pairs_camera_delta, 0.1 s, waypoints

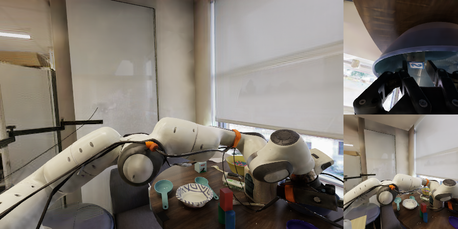R 525 307 617, 59 70 39, -65 12 75, 40. Camera 407, -2 -100 -8

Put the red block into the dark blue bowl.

position x=-21 y=-38 z=-13 rotation rx=+0.1 ry=+0.0 rz=-0.2 grip=-1
